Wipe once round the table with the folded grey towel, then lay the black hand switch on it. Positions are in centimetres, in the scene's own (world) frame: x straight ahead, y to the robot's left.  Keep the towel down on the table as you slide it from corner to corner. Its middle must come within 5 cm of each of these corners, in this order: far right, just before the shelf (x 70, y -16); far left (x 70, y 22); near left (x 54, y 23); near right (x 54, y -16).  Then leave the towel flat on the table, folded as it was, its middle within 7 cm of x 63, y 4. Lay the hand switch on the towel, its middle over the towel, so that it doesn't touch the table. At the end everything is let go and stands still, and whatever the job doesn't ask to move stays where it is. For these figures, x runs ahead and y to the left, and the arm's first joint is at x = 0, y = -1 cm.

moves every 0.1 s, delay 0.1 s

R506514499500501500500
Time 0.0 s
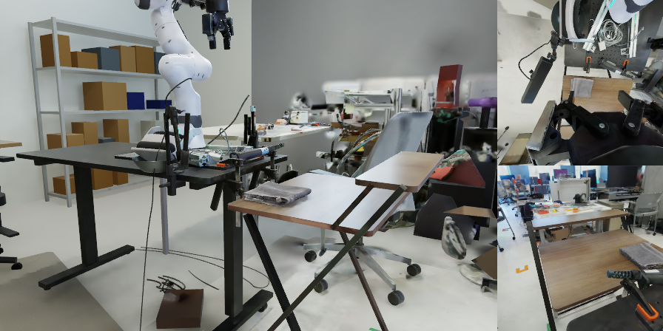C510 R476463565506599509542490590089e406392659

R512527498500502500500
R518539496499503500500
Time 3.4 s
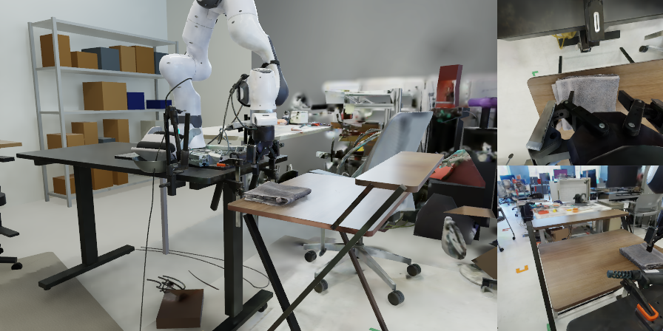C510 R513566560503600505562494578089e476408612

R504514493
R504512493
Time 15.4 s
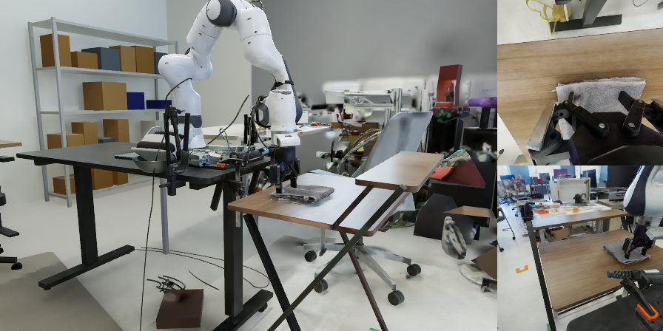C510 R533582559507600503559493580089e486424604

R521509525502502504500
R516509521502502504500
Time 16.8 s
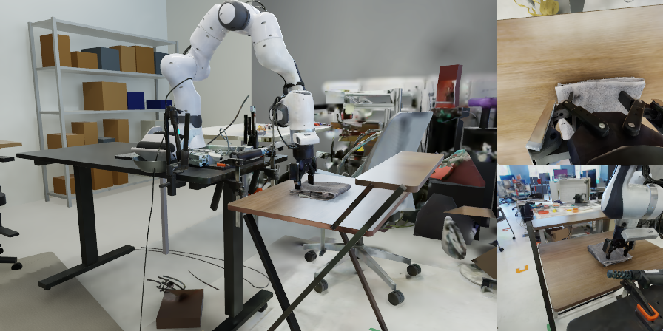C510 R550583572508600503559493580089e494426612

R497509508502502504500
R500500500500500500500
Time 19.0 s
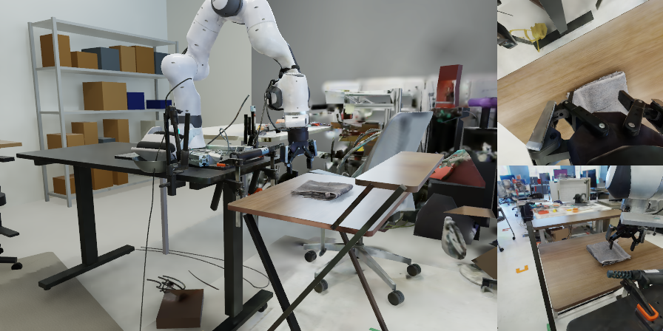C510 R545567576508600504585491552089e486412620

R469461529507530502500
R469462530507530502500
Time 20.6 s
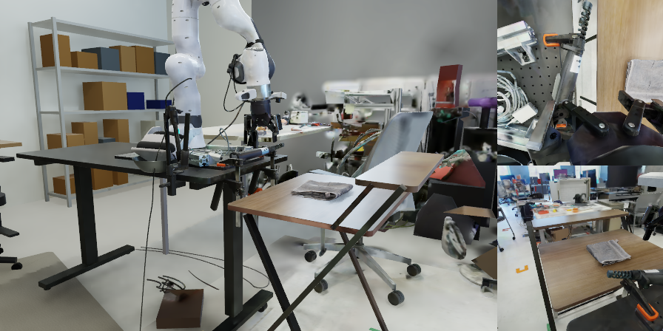C510 R514543600512599512583497444089e451389636

R479493523504517499500
R482494521503514498500
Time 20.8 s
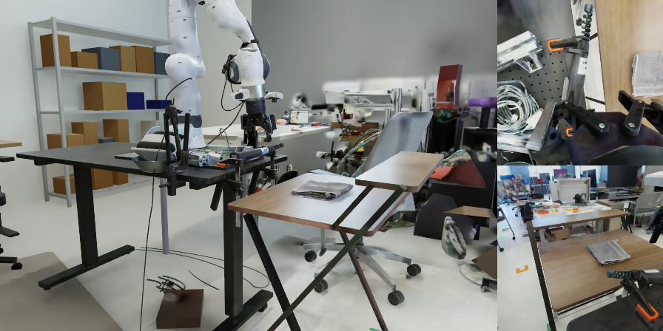C510 R510543603512599512577498436089e447388637

R483495519503513498500
R485496518502511498500
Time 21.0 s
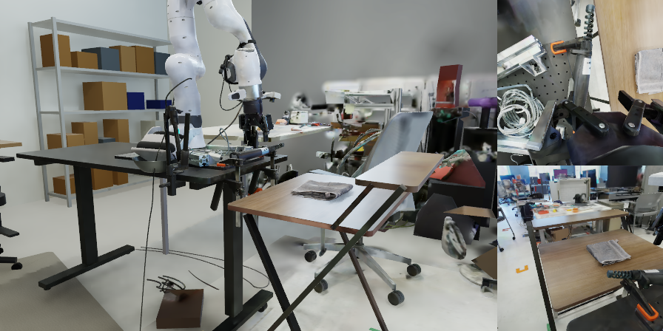C510 R507543605513598512573499432089e445388638

R487495517502510498500
R490495516502509498500
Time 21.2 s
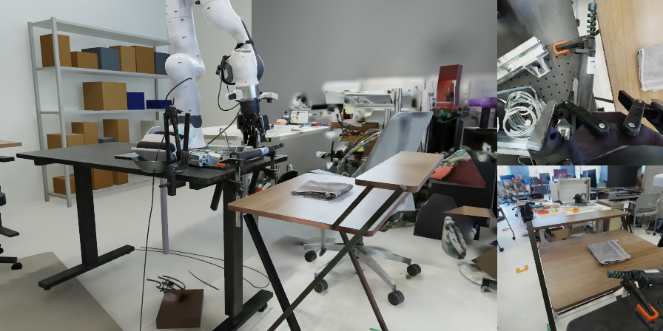C510 R505544607513598512570499429089e443387638

R491495515503508498500
R492495514503508498500
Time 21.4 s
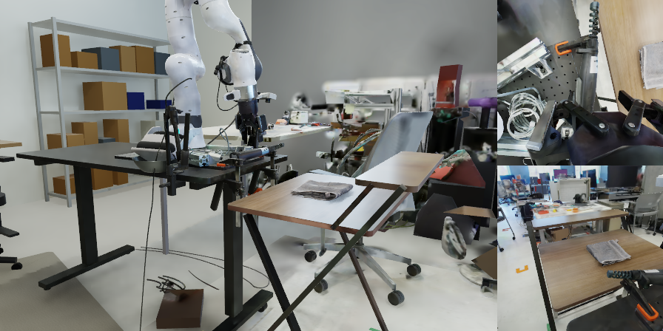C510 R503544608513598512568499427089e441387638

R492495513503508498500
R494495511502507498500
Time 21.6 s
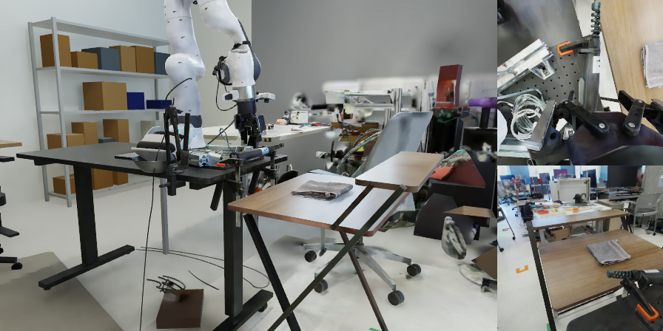C510 R502544609514598512567500426089e440387639

R496495510502506498500
R498495508502505498500
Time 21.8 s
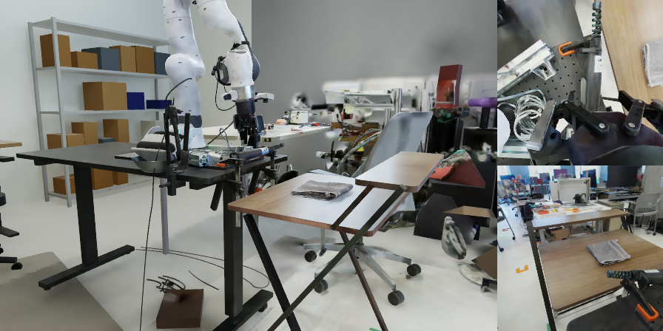C510 R501544610514598512566500425089e439387639

R499495507502505498500
R499495507501504499500
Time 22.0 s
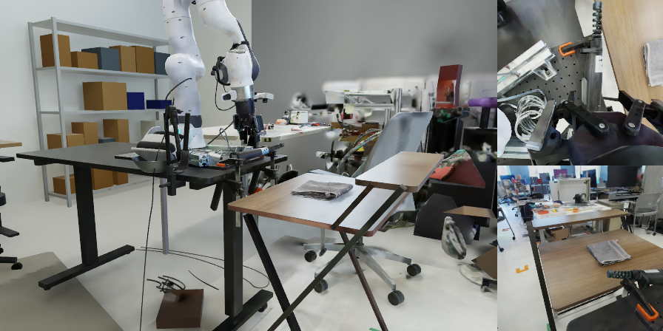C510 R501544610514598512565500424089e439387639

R499495506501504499500
R499495506501503499500
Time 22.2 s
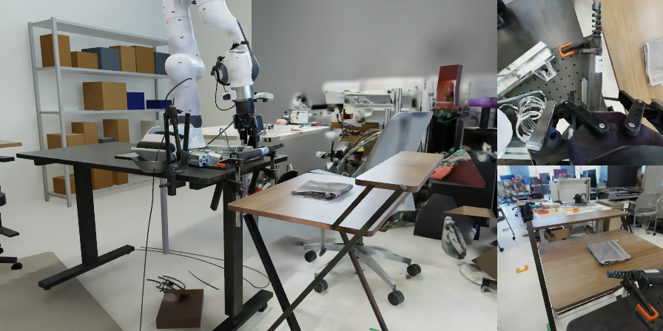C510 R501544611514598512564500423089e438387639

R499496504
R499498502
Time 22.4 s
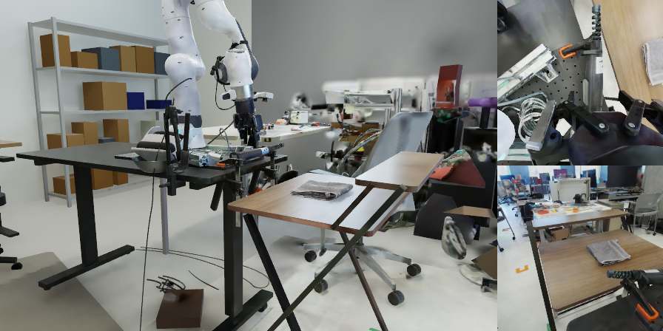C510 R501543611515598512563500422089e437387640

hold
hold
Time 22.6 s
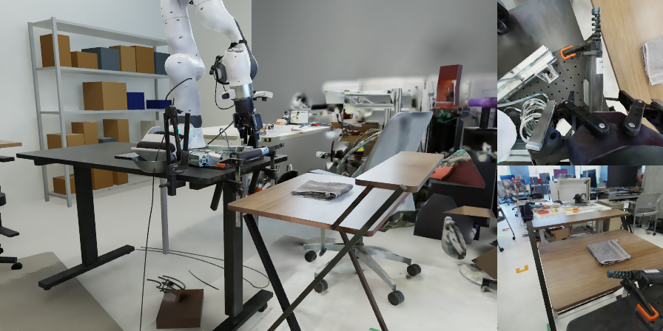C510 R501542612516598513562500422089e436387640

hold
hold
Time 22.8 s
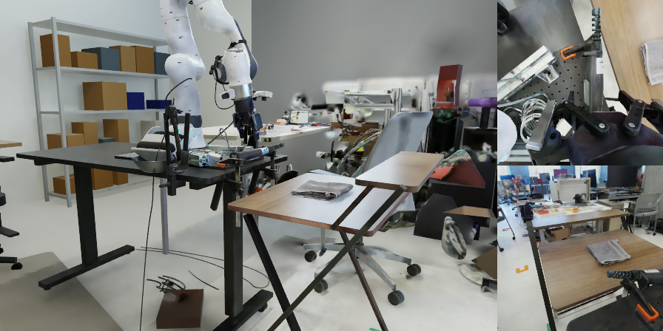C510 R501542612516598513562500422089e435387640

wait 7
R501514498
R502524497
R503529495500500500500
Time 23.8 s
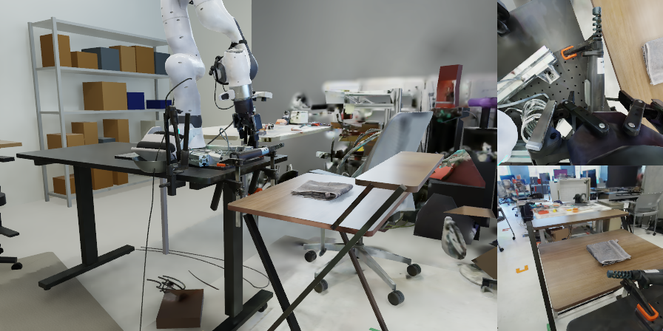C510 R501543613516598514561501421089e437387639

R504531492497499501500
R504529490496498502500
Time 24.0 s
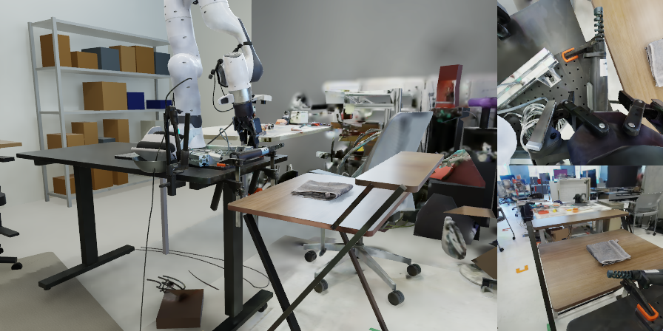C510 R501547614518597516560502420089e443388638

R504526490495498502500
R503521491496498502500
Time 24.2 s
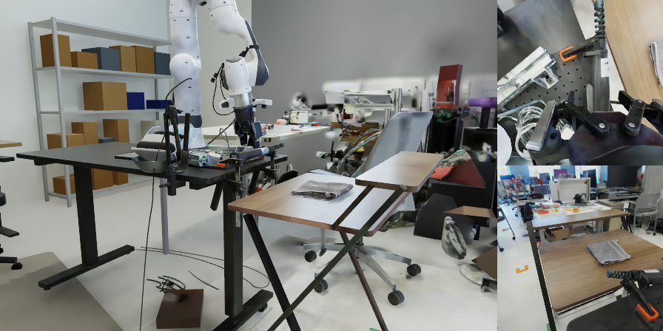C510 R502551614517597516560502420089e452389639

R503517494497498501500
R503514496497498500500
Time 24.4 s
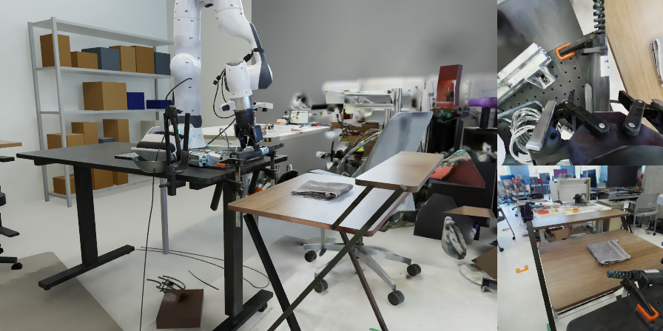C510 R502554613516598514560502420089e458391639

R504512499498498500500
R504512500
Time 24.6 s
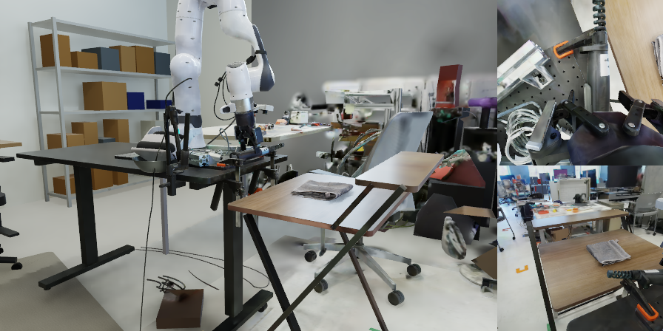C510 R502555612516598514560501420089e461392639

R504512500
R503509500499498500460
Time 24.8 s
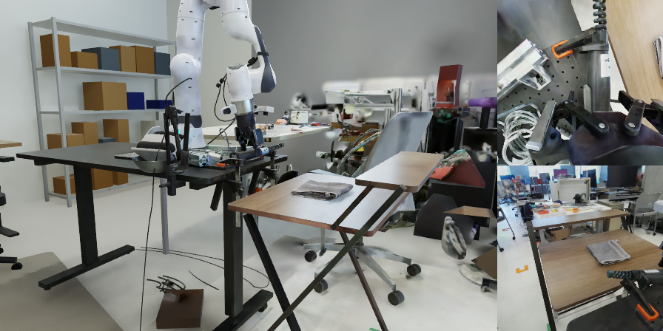C510 R502557612516598513560501420089e464393640

R502506500499498499460
R501504500499498499460
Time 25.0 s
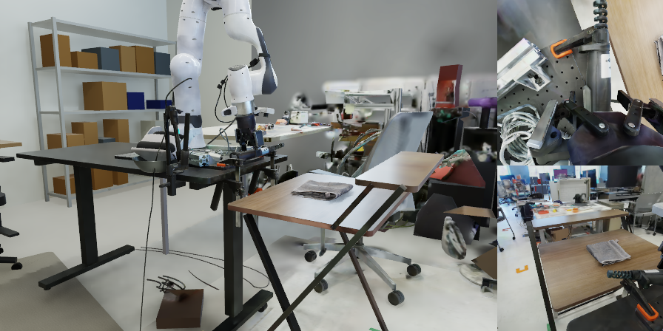C510 R503558612515598513561501420081e466393640

R501502501500498499460
R501501501500499499460
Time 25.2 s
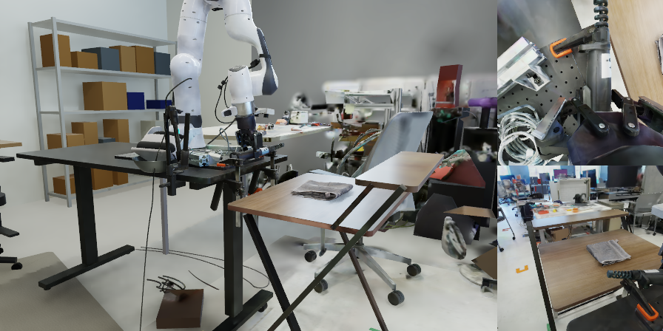C510 R503558612515598513561501421062e467394640

R502501501500499499460
R501500500500499499460
